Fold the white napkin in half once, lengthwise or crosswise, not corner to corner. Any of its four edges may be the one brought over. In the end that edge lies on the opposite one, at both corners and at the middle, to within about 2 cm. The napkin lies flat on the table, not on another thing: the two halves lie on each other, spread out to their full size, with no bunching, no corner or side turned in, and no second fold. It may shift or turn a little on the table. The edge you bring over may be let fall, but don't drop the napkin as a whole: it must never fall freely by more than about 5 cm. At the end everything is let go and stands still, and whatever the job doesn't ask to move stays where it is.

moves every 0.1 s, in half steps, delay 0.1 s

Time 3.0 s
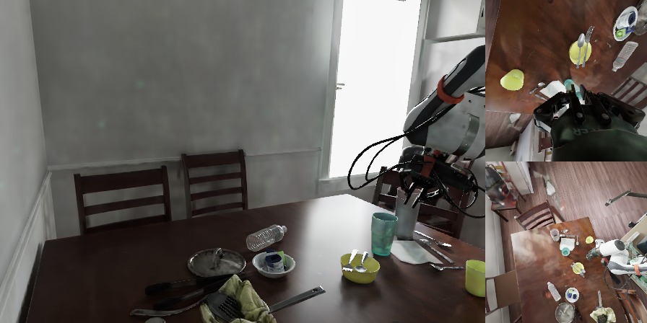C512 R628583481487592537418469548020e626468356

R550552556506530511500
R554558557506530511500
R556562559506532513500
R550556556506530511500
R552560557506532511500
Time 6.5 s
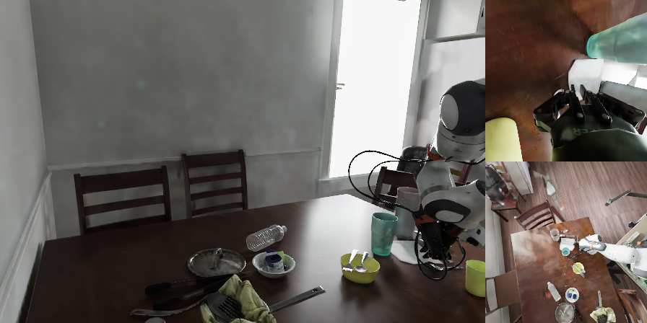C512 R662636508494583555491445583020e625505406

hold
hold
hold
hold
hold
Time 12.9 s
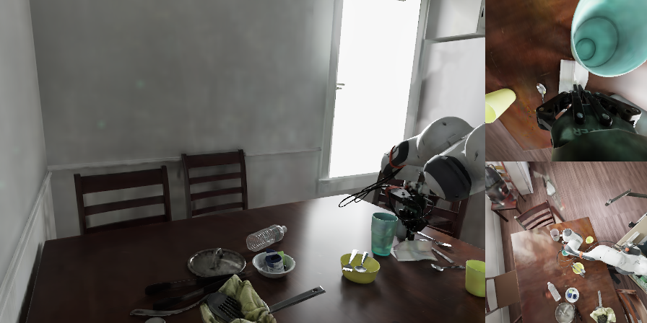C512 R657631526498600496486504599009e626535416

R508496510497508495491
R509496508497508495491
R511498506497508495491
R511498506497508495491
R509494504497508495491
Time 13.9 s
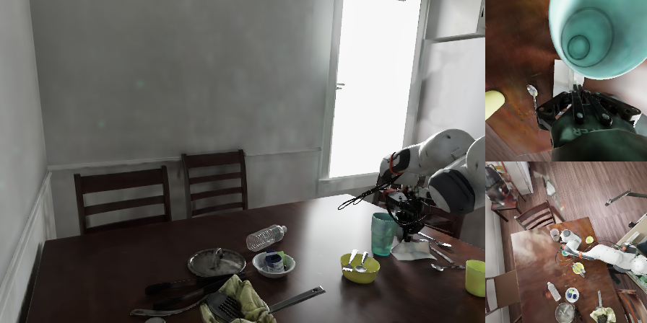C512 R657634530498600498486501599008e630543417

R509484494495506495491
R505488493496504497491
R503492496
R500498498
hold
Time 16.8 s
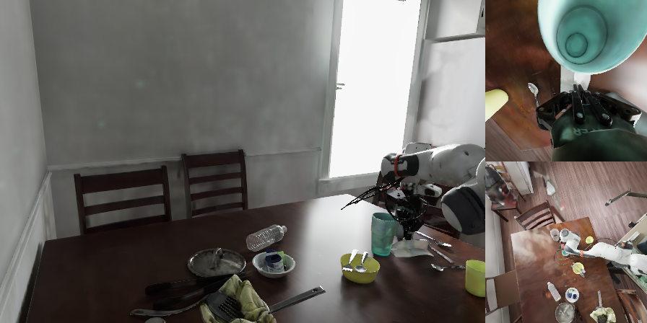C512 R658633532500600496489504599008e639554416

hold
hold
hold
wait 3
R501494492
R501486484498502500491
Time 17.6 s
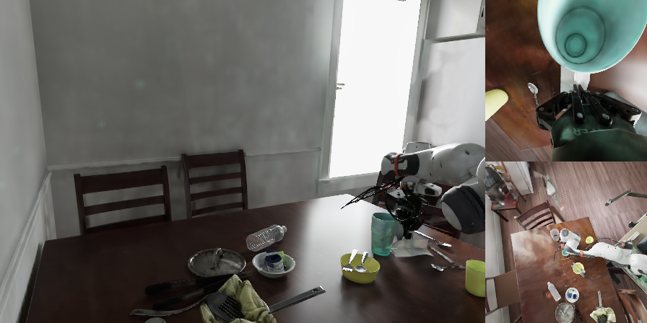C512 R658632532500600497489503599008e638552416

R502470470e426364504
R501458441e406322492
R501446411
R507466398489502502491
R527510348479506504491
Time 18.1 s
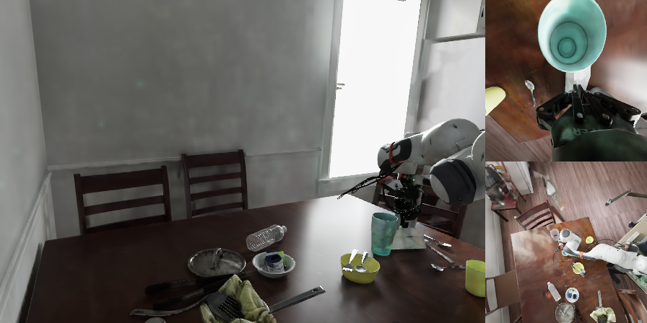C512 R654617536503600506487495599008e629535416

R546556352477508506492
R549552359481506503492
R534520398490502500492
R519488410492500500492
R511468410492498500492
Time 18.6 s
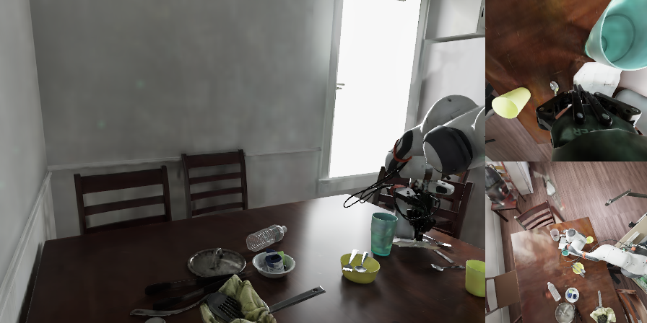C512 R660627515501600493491507599008e622520413

R511462419492498500492
R517464430490498498492
R517468466490498498492
R517472497490498498492
R515482529488498498492
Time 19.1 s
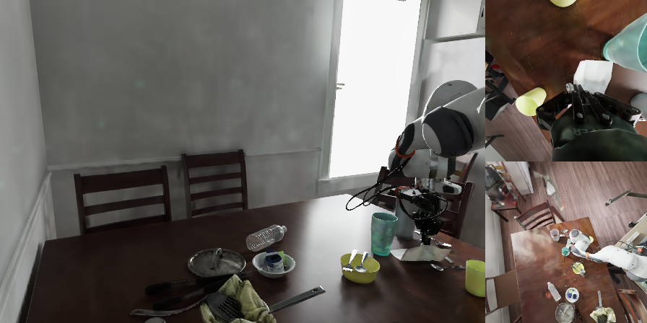C512 R659624503501599485491515598008e619513410

R514490558488498498492
R518508577491500496492
R521526581493500497492
R522534565493502495492
R522538557495500495492
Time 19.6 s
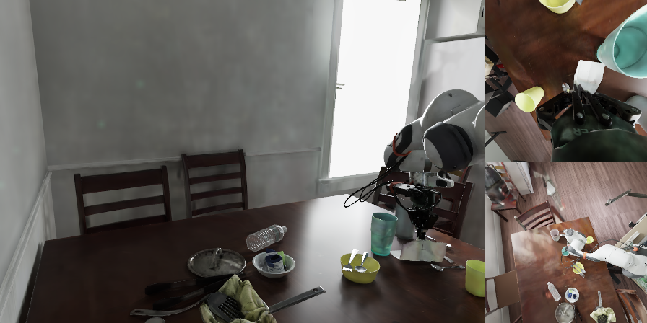C512 R658623510500598481490519598008e623521413

R517536550
R512530545
R511526537
R511526529
R512526525
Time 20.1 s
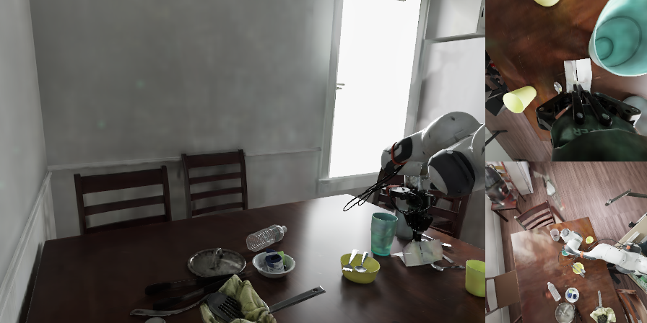C512 R658628517501598480490521597008e630536416

R510526522
R508524522
R506524522
R503520515
R502514509
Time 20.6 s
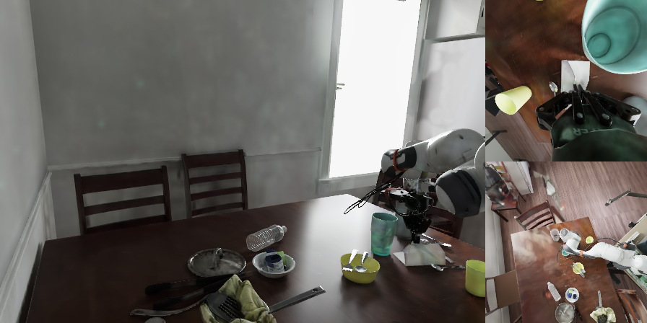C512 R659631519501598480491520597008e635545417

R499508504
R500504502
R497500507
R493490517
R487478524504496499492
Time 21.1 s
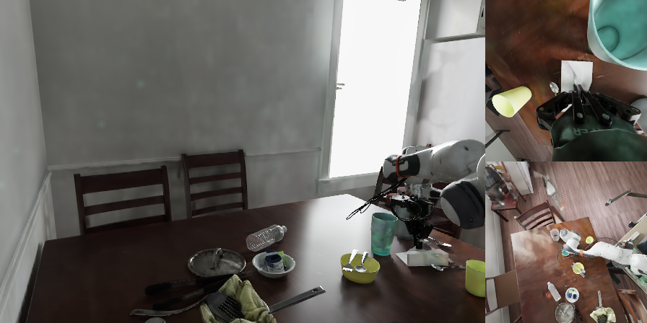C512 R662636517502597477492523597008e638551416

R483470525506496499492
R486472520
R494482511
R499496504
hold
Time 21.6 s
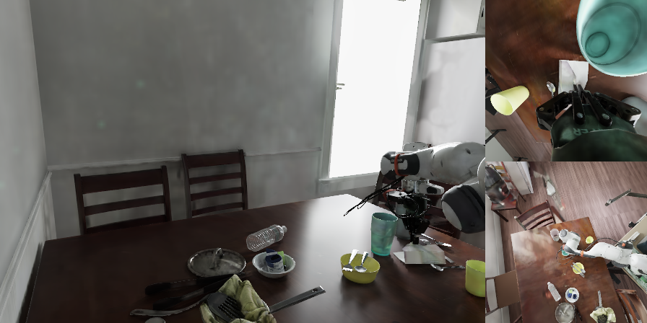C512 R659632521503598480490520597008e639553416

R503504496
hold
hold
hold
hold
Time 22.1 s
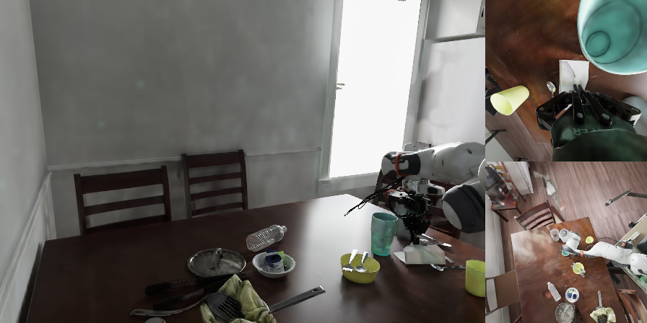C512 R660632520502598480490520597008e639553416

hold
hold
R500496502
R499496504
R497496504
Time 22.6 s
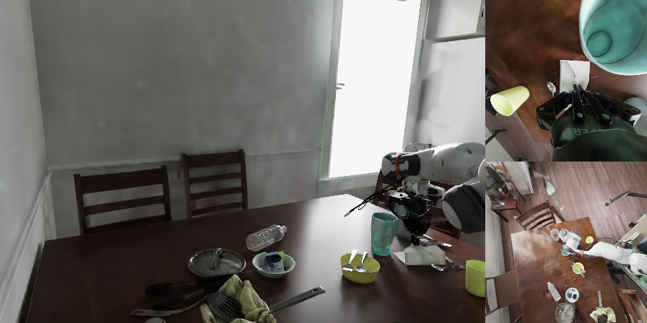C512 R660633520502598479490521597008e639553416

R497496504
R499496504
hold
hold
hold
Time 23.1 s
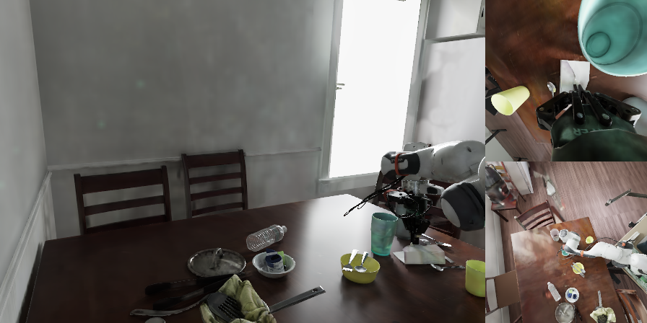C512 R659632520503598480490520597008e639552416

hold
hold
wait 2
R499506514506498501492
R499512528512498502492
R498522532516498503492
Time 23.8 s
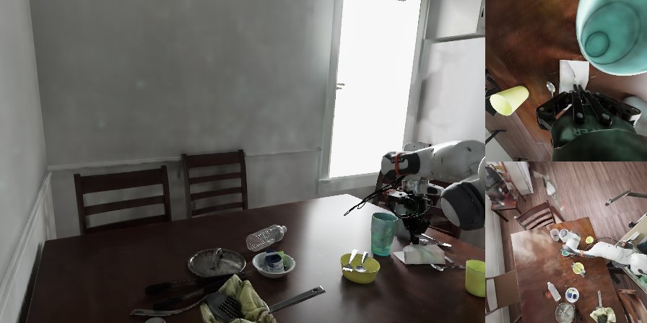C512 R659632521503598481490519598008e639552416

R498530530514498503492
R499534524513498505492e485482503
R500538520511500504492e483478503
R502534513509498504492
R501524506506498503492
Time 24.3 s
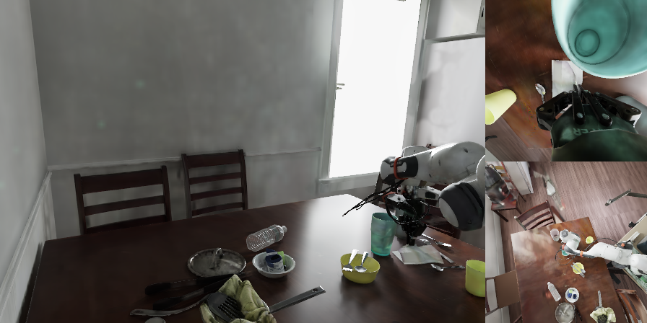C512 R659638527502600490490510599008e637552416

R500512502e489482502
R500508502502498502492
R503510505e496494501
R507510503504500503492e496494501
R511506504e496492501
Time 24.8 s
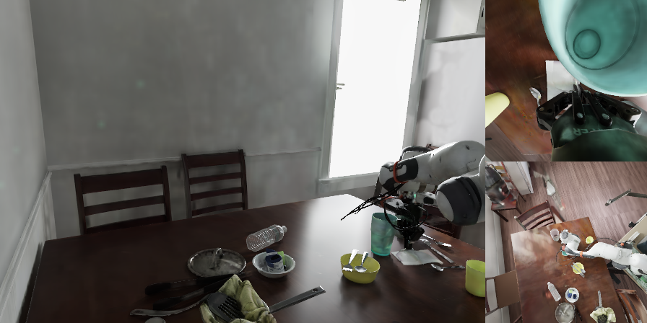C512 R658641527501600491488509599008e636551416

R514500503
R510496502
R506496501
R504498501
R504498501
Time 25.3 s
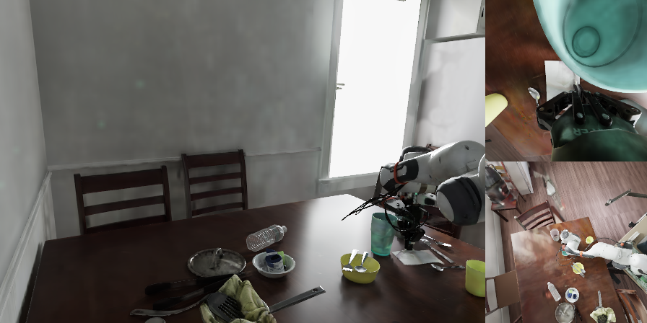C512 R659641528501600492490508599008e636551416

hold
hold
hold
hold
hold
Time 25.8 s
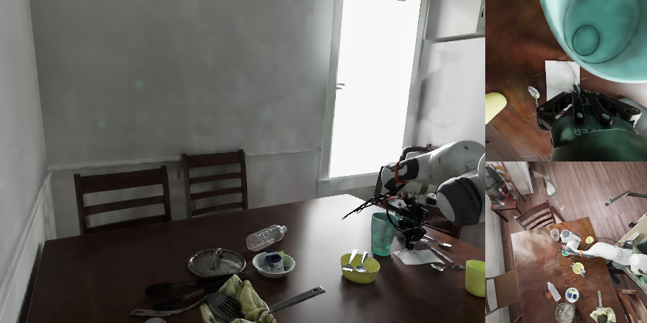C512 R659641528501600493489507599008e636551416

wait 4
R500502498500500500518
R500502498500500500518
R500500498500500500517
R500498502500500500509
R500496502
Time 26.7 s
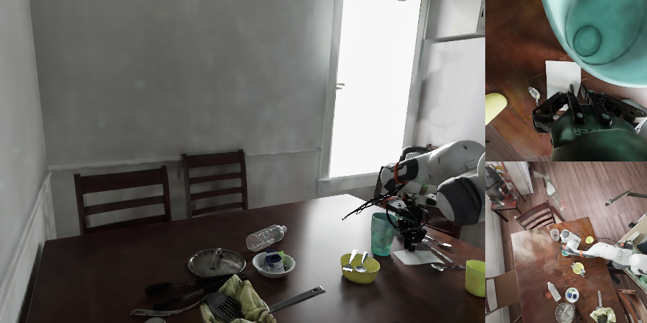C512 R659641527500600492489508599026e636551416

Re500498500
hold
hold
hold
hold
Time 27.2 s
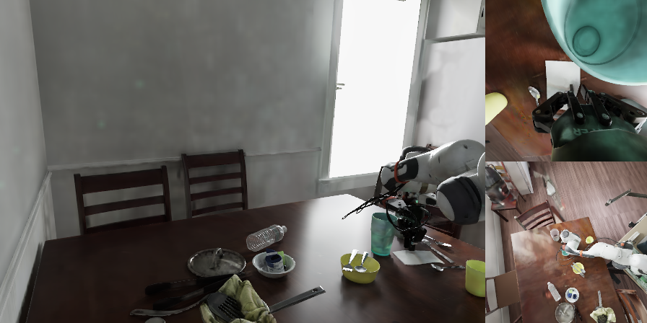C512 R659641528500600492489508599026e636549417

hold
R500484500502500500500
R502466500504500499500
R505442495512500500500
R501438486512500500500
R495418471520500504500
R492398454529500508500
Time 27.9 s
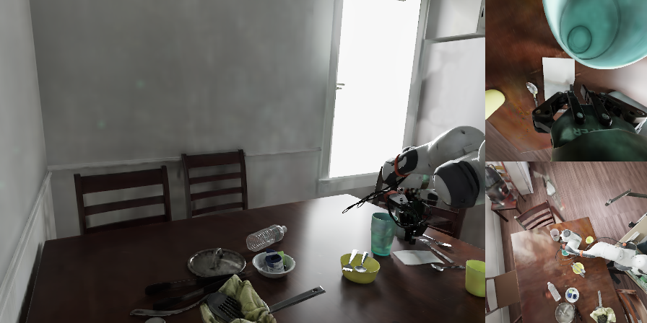C512 R661634531502600500489500599026e633539416

R492420444521502508500
R498436394518506512500
R513460358520506512500
R516446352532506512500
R510480349516506511500
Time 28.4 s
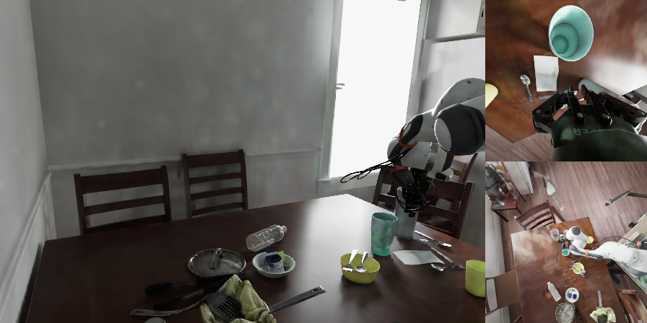C512 R660605536500594533486467593026e626510408

R505526346498506512500
R503556374489506506500
R504534438497504504500
R502508480
R505490497506504501500
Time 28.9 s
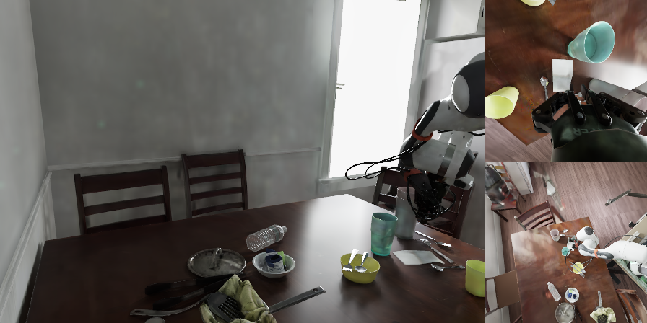C512 R660609517497595530488470595026e625495399

R508486501
R507488503
R506494503
R506500503
R506504501
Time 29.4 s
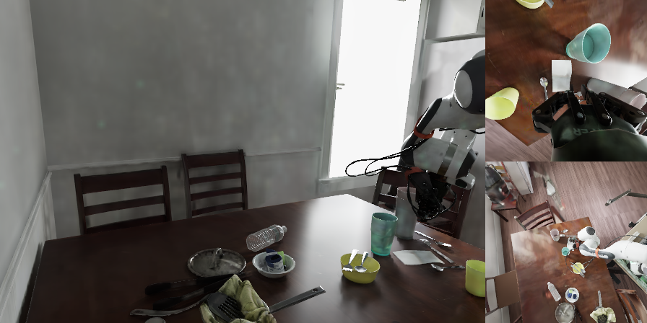C512 R660607517496594533490467594026e625494398

R506506501
R506506503
R504504503
R503504505
R501504504
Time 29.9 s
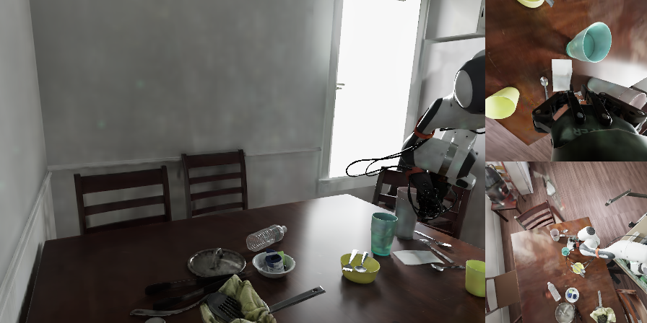C512 R660607517496595532490467594026e625494398

R501504504
R501504504
R501504504
R501504504
R501502504
R501500504
R501500506
R499498506
R499500504
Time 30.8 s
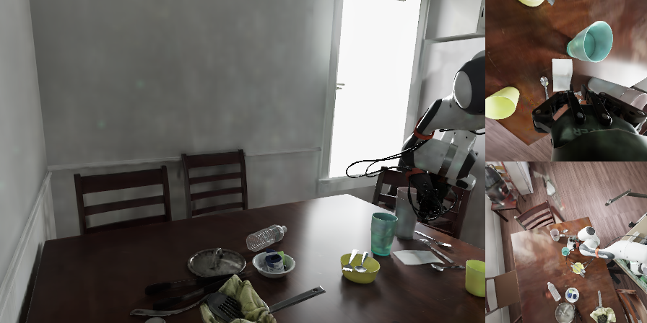C512 R660608517497595532490467594026e625494398

hold
hold
hold
hold
hold
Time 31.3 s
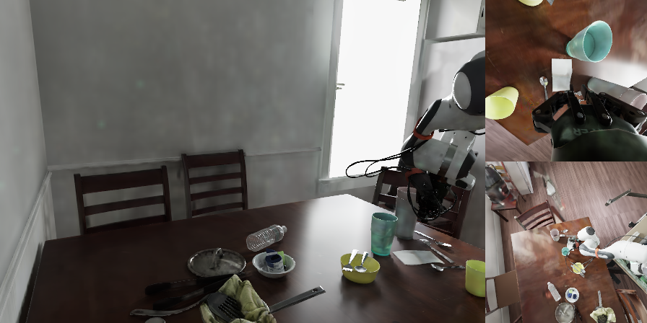C512 R660608517497595532490467594026e625494398

hold
hold
hold
hold
hold
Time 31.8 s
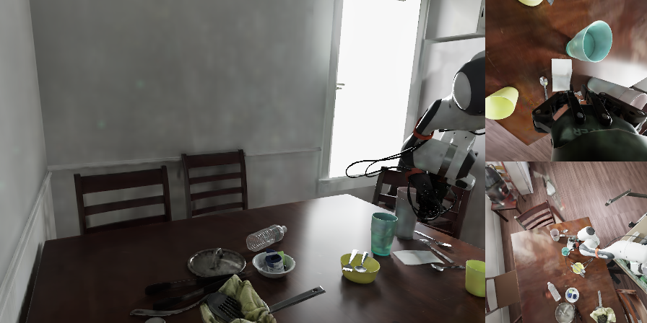C512 R660608517497595532490467594026e625494398

hold
hold
hold
hold
hold
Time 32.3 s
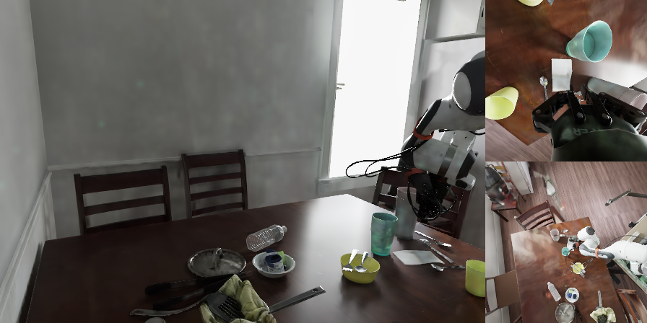C512 R660608517497595532490467594026e625494398

done
